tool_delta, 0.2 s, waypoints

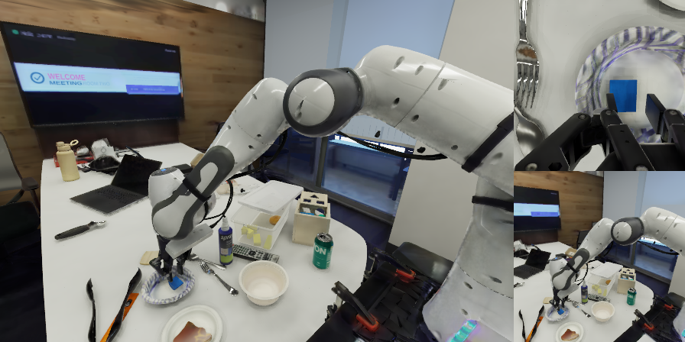R -242 552 562, 0 100 -1, -59 -1 -81, 34. Camera 609, 1 34 94, 100 -3 0

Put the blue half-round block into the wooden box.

R495499502500500500501
